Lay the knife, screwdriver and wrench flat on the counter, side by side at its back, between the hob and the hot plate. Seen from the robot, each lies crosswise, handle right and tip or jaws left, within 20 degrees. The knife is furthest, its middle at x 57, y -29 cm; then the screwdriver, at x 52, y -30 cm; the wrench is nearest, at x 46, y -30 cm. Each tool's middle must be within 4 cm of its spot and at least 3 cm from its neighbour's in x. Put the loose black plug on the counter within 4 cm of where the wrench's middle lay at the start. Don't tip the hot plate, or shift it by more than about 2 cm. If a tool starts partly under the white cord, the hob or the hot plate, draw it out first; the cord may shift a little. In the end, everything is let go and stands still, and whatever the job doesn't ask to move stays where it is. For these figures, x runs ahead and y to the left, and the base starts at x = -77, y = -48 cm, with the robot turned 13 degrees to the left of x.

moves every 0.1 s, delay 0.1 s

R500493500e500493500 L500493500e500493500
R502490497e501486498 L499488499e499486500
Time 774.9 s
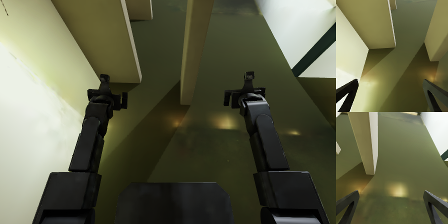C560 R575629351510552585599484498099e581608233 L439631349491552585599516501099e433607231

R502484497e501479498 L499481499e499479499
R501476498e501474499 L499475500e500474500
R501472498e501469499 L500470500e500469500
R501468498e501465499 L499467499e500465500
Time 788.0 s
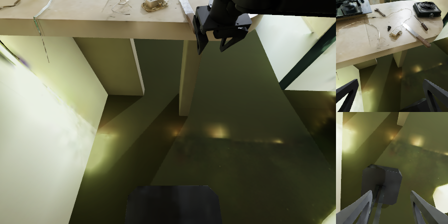C560 R528567334497599516598500518059e596510305 L442513330531557576593500463099e378538263

R497504499
R497504500
R497503499
R498501500
R497500499
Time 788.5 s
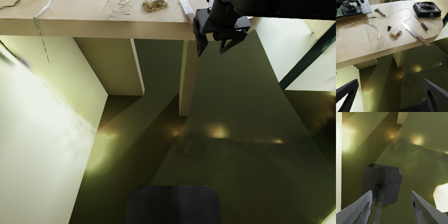C560 R528569334497599515598500517059e596511305 L442513330531557576593500463099e378538263

R498500500
hold
hold
hold
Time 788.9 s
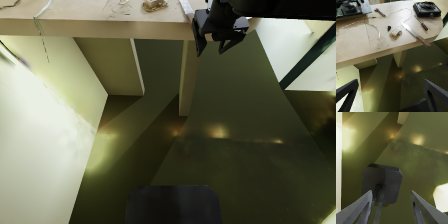C560 R528569334497599514598501518059e596511306 L442513330531557576593500463099e378538263

B505500501
B510501501
B515502500
B519502500
B520503500
B520503500
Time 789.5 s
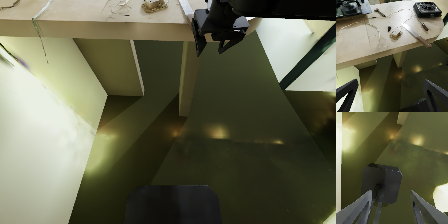C560 R528569334497599514598501518059e596511305 L442513330531557576593500463099e378538263

B520503500
B520503500
B520503500
B520503500
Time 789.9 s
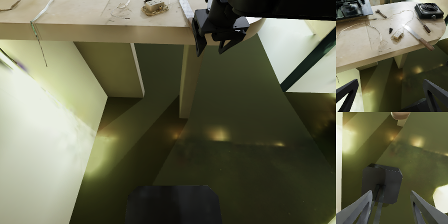C560 R528569334497599515598501518059e596511306 L442513330531557576593500463099e378538263

B520503500
B520503500
B520503500
B520503500
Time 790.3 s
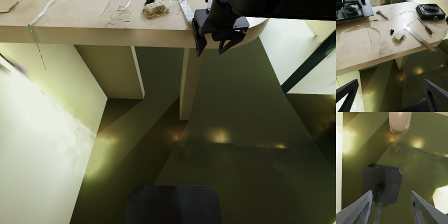C560 R528569334497599515598501518059e596511305 L442513330531557576593500463099e378538263

B520503500
B520503500
B520503500
B520503500
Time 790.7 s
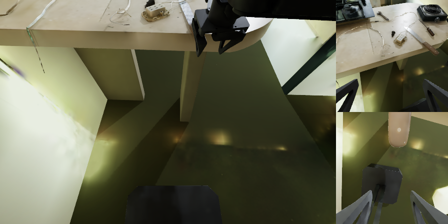C560 R528569334497599515598501518059e596511305 L442513330531557576593500463099e378538263

B520503500
B519503500
B519503500
B519503500
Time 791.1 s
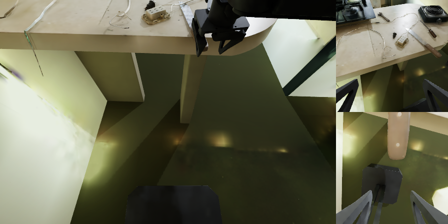C560 R528569334497599515598501518059e596511306 L442513330531557576593500463099e378538263

B520503500
B520504500
B520504500
B520504500
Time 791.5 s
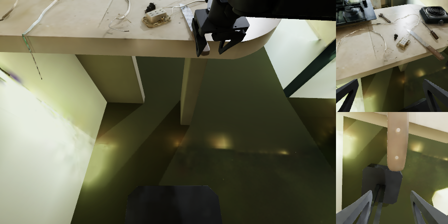C560 R528569334497599515598501518059e596511305 L442513330531557576593500463099e378538263

B520503500
B520503500
B520503500
B520503500
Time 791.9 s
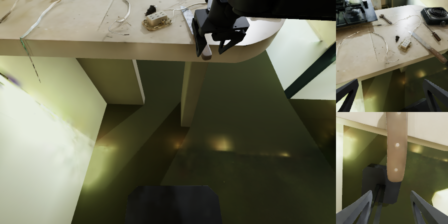C560 R528569334497599515598501518059e596511306 L442513330531557576593500463099e378538263

B520503500
B520503500
B520503500
B520503500
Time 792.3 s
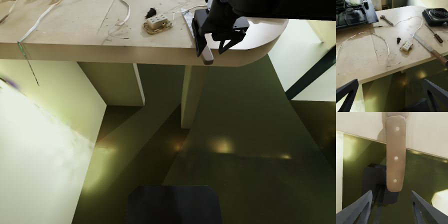C560 R528569334497599515598501518059e596511306 L442513330531557576593500463099e378538263

B520503500
B520503500
B520503500
B520503500
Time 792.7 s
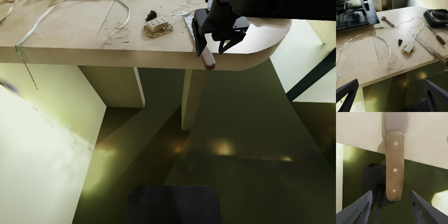C560 R528569334497599515598501518059e596511306 L442513330531557576593500463099e378538263

B520503500
B520503500
B519503500
B519504500
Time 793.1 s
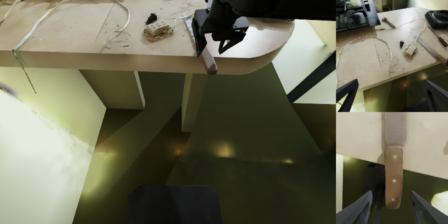C560 R528569334497599515598501518059e596511305 L442513330531557576593500463099e378538263

B519504500
B520504500
B520503500
B520503500
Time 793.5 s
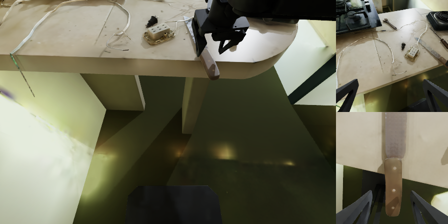C560 R528569334497599515598501518059e596511305 L442513330531557576593500463099e378538263

B520503500
B520503500
B520503500
B520503500
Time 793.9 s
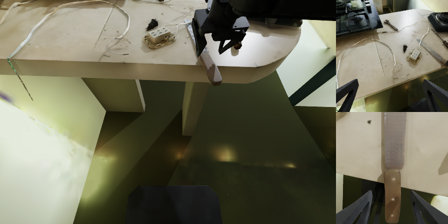C560 R528569334497599515598501518059e596511305 L442513330531557576593500463099e378538263

B515503500
B510502500
B505502500
hold
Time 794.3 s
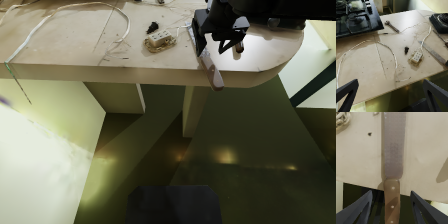C560 R528569334497599515598501518059e596511305 L442513330531557576593500463099e378538263

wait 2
R500507500500499499500
R500514500
R501517499499499499500
R502517499e499500501
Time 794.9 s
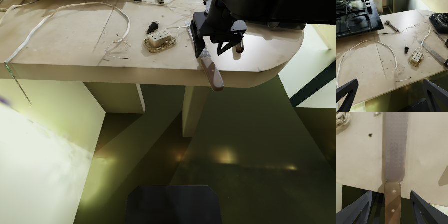C560 R527572334496599514598501519059e596513306 L442513330531557576593500463099e378538263

R502511500e498494500
R503504501
R501499502501499499460
R501499501500499500460
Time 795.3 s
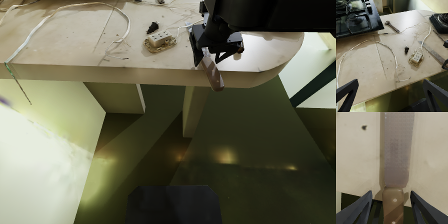C560 R527577333497599513598501520044e595514306 L442513330531557576593500463099e378538263

R502498501500500499460
R503498502500501499471
R502498502501501499471
R502498502501501499471
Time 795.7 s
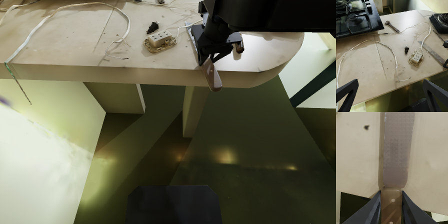C560 R527577333497599513598501521030e595514306 L442513330531557576593500463099e378538263

R502498501
R501498501
hold
hold
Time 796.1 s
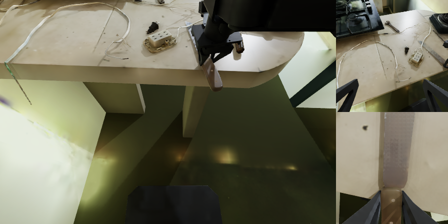C560 R527577334497599514598500521030e595514306 L442513330531557576593500463099e378538263

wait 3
R504498492
R508499483
R509499475
R511499472
R511500473
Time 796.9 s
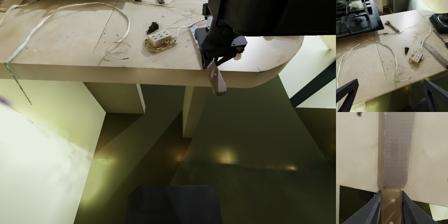C560 R530576328499599514598499519030e597513305 L442513330531557576593500463099e378538263

R510500472
R506499481
R503497489
R501483495
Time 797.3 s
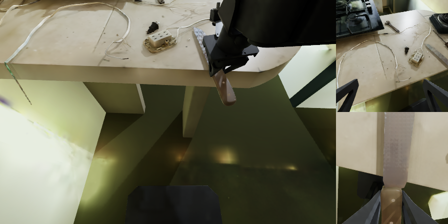C560 R533576322499599514598498520030e600512303 L442513330531557576593500463099e378538263

R501470495
R501454501502499502490
R502450502502498502490e506453486
R516456516503492500490e516450476
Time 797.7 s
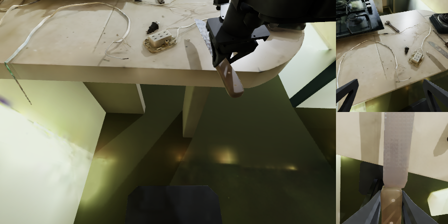C560 R532562320497599510598501521030e602502300 L442513330531557576593500463099e378538263

R529461533505486497490
R546482545502487495490
R550495550502485496490
R552500551502485496490e520494481
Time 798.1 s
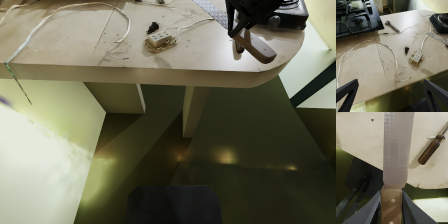C560 R543552334498599515585494552030e609489292 L442513330531557576593500463099e378538263

R552498552503484496490e514494486
R553495553504484496490
R552497553503485497490
R554500552504485497490
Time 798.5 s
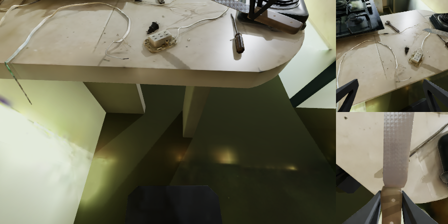C560 R556551351498598518566487574030e613489289 L442513330531557576593500463099e378538263

R554501552504485498490
R551505548502485498490
R548504549503487498490
R538503543503488499490
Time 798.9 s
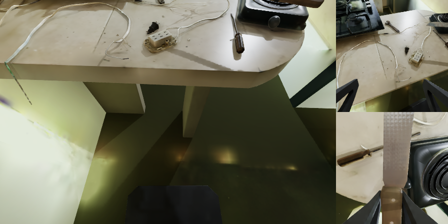C560 R577550372495597524536479591030e609491292 L442513330531557576593500463099e378538263

R534502538503490500490
R522501523
R511501510500505501490
R501504500
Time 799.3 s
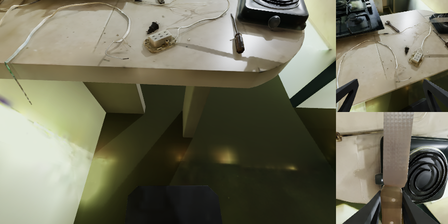C560 R585549381494596526527476593030e601493299 L442513330531557576593500463099e378538263

R500505499
R500505499
R500505499
R500505499
R500503499
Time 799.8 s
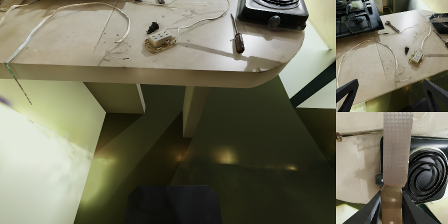C560 R585550381494596526527477593030e601493299 L442513330531557576593500463099e378538263

hold
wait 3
B506500502
B511501503
B516501504
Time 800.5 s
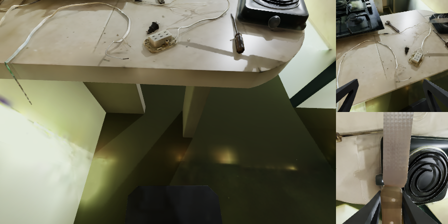C560 R585550381494596526528477593030e601494300 L442513330531557576593500463099e378538263

B520501504
B521501505
B521501505
B521501505
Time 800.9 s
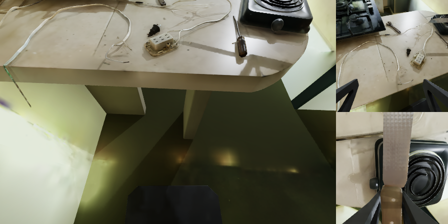C560 R585550381494596526528477593030e601494299 L442513330531557576593500463099e378538263

B520501505
B520501505
B520501505
B520502505
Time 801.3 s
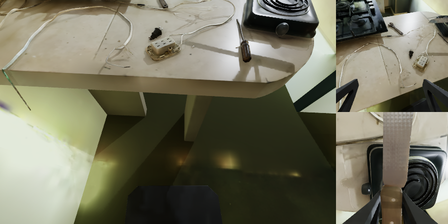C560 R585550381494596526528477593030e601494299 L442513330531557576593500463099e378538263

B520502505
B521502506
B521501506
B521501505
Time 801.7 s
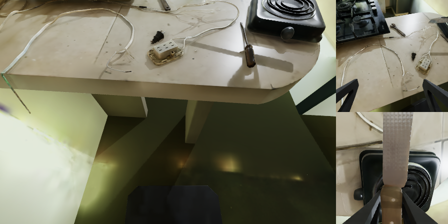C560 R585550381494596526528477593030e601494299 L442513330531557576593500463099e378538263

B521501505
B520501505
B520502505
B520502505
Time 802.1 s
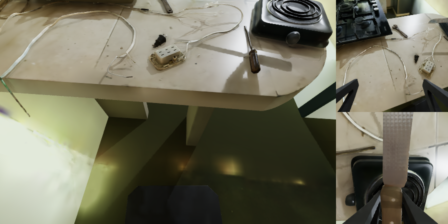C560 R585550381494596526528477593030e601494299 L442513330531557576593500463099e378538263

B520502505
B520501505
B521501505
B521501506
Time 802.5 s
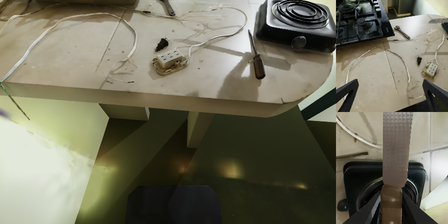C560 R585550381494596526528477593030e601494299 L442513330531557576593500463099e378538263

B521501505
B521501505
B520502505
B520502505
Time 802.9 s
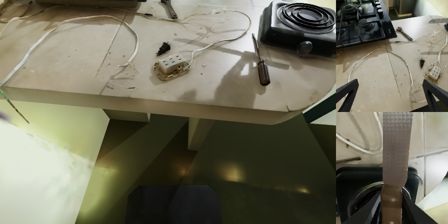C560 R585550381494596526528477593030e601494299 L442513330531557576593500463099e378538263

B520502505
B520501506
B520501505
B521501505
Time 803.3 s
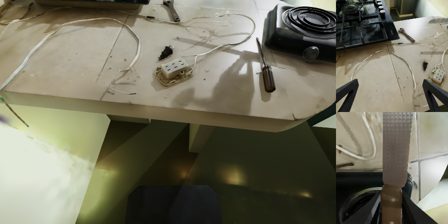C560 R585550381494596526528477593030e601494299 L442513330531557576593500463099e378538263

B521501505
B521501505
B521501505
B520502505
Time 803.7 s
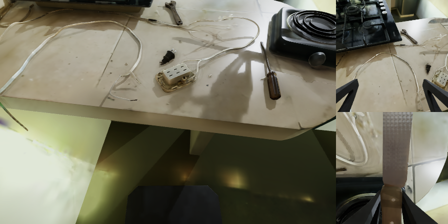C560 R585550381494596526528477593030e601494299 L442513330531557576593500463099e378538263

B520502506
B520502506
B520501505
B521501505
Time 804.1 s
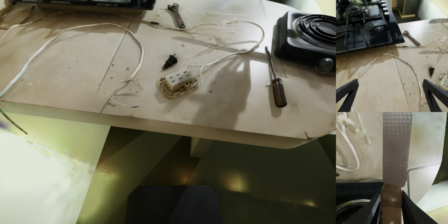C560 R585550381494596526528477593030e601494299 L442513330531557576593500463099e378538263

B521501505
B521501505
B521501505
B520502505
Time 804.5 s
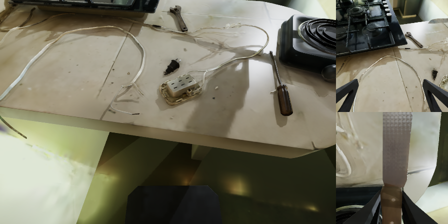C560 R585550381494596526528477593030e601494299 L442513330531557576593500463099e378538263

B520502505
B520502505
B520501505
B521501506
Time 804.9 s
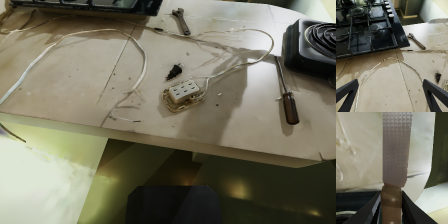C560 R585550381494596526528477593030e601494299 L442513330531557576593500463099e378538263

B521501506
B521501505
B521501505
B520501505
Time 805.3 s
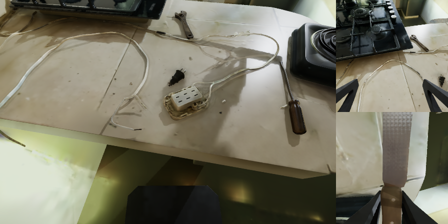C560 R585550381494596526528477593030e601494299 L442513330531557576593500463099e378538263

B520501505
B520502505
B520502505
B521502505
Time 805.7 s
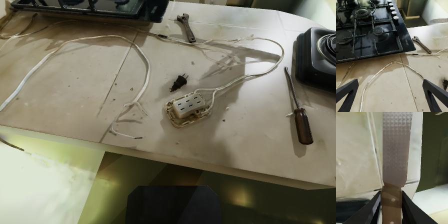C560 R585550381494596526528477593030e601494299 L442513330531557576593500463099e378538263

B521501505
B521501505
B521501506
B520501506
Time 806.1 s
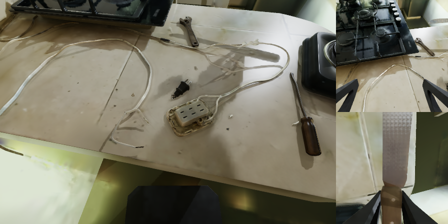C560 R585550381494596526528477593030e601494299 L442513330531557576593500463099e378538263

B520501505
B520501505
B520501505
B516501504
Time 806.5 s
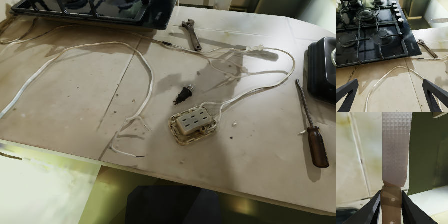C560 R585550381494596526528477593030e601494299 L442513330531557576593500463099e378538262

B511501502
B506501501
hold
hold
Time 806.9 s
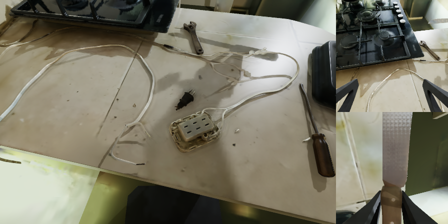C560 R585550381494596526528477593030e601495299 L442513330531557576593500463099e378538263

hold
R509519499500500501490
R519538498
R517551495
R510549495
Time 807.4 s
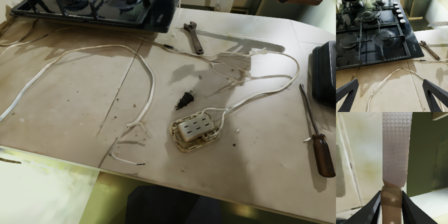C560 R589563382493596526529477593030e603499300 L442513330531557576593500463099e378538263

R499533497
R495524498
R498512499e504510499
R498506498e504507499
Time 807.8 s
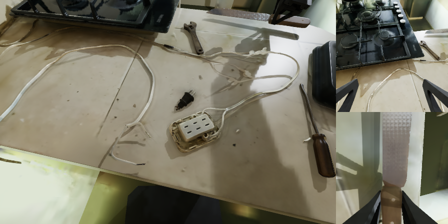C560 R590573381493596526528477593030e604505300 L442513330531557576593500463099e378538263

R497501499501499502516
R501499499500499500516
R503499498500500500514
R504499499
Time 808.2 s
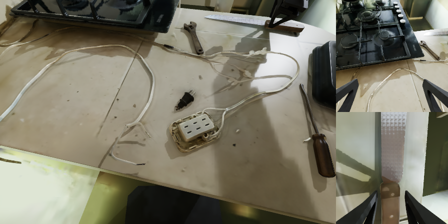C560 R588574381492596526528477593043e605507300 L442513330531557576593500463099e378538263

R503499499
R503500499
R502500499
R502499499
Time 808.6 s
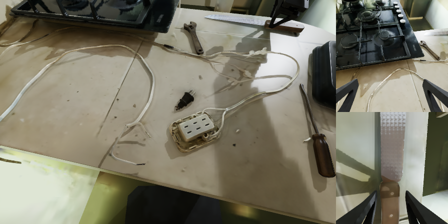C560 R589574381492596526528477593043e605507300 L442513330531557576593500463099e378538263

hold
hold
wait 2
R499481500
R500462500
